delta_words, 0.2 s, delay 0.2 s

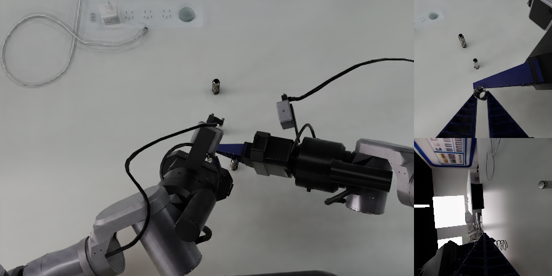R 11 980 279, -93 22 30, 22 98 -4, 0. L 7 990 262, 27 74 61, 92 0 -40, 17. Camera 1125, 0 96 29, 100 0 0

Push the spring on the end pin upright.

R right 2 up 2 away 8 tipaway 0 open 1 L right 2 up 1 tipaway 0 close 3
